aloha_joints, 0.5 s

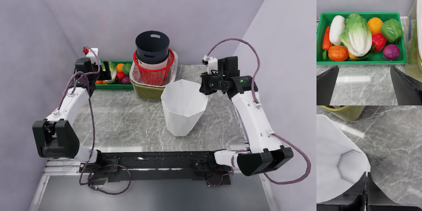R joints 8 75 84 -57 -12 -7, 312 -224 294, 63 31 -71, 38 -92 -6, 2. L joints -1 86 67 -3 0 0, 464 309 255, 93 1 -37, 1 -100 0, 89. Camera -124 6 864, 51 -2 -86, -1 -100 2
[-0.010, 1.501, 1.171, -0.046, -0.007, 0.006, 0.99, 0.147, 1.303, 1.471, -0.986, -0.204, -0.115, 0.02]

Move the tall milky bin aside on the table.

[-0.010, 1.501, 1.171, -0.046, -0.007, 0.006, 0.99, -0.055, 1.377, 1.599, -0.971, -0.268, -0.146, 0.00]
